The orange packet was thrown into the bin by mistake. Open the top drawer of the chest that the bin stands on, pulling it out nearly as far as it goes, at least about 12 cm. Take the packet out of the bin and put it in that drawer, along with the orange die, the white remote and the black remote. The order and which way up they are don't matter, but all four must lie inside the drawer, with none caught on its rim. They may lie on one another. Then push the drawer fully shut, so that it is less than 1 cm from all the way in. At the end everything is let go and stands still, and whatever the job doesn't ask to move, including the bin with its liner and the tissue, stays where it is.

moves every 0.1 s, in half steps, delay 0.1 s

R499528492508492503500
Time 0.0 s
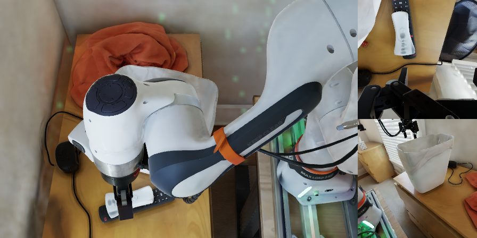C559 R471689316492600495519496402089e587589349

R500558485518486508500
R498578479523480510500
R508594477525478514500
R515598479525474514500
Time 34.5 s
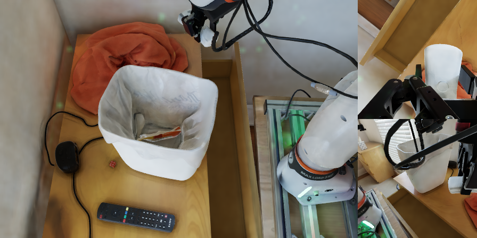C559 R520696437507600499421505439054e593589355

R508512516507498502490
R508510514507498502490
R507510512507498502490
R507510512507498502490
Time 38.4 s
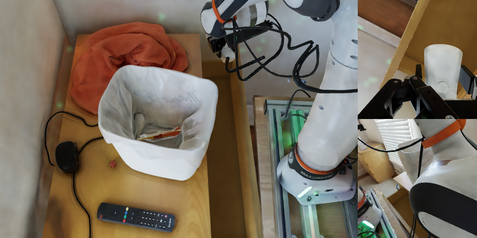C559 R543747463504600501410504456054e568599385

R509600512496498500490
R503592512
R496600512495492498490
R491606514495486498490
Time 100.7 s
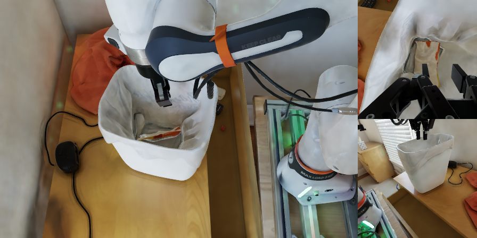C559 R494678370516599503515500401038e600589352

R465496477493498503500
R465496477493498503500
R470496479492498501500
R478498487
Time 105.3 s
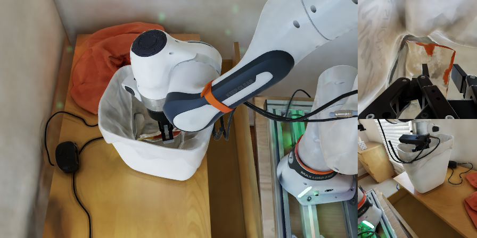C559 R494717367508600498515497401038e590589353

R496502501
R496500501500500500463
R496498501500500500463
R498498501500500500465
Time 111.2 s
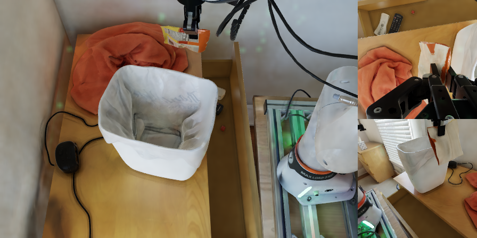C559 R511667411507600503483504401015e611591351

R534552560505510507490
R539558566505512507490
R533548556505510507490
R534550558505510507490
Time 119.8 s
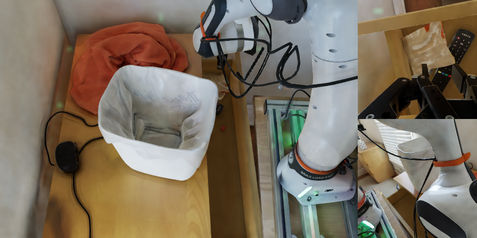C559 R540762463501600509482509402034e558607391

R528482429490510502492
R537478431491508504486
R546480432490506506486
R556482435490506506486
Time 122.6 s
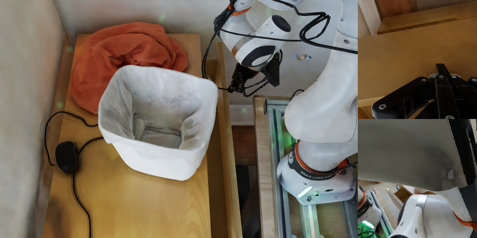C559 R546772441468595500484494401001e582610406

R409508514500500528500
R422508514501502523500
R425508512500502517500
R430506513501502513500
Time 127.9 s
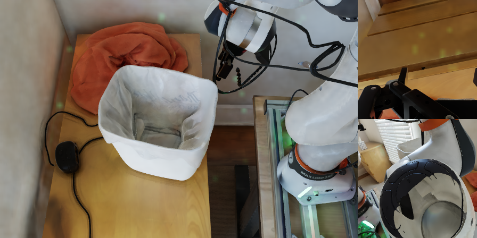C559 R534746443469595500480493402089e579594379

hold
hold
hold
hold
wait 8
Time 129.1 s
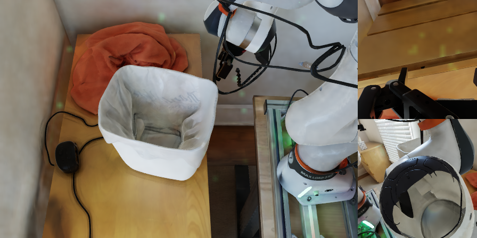C559 R534746443469595500480493402089e579594378

R500500504
R500500504
R500498504
R498498505
R497498503
R499500503
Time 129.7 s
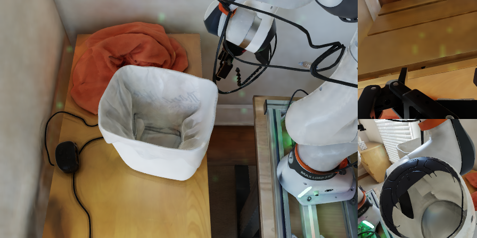C559 R534746443469595500480493402089e579594379

done
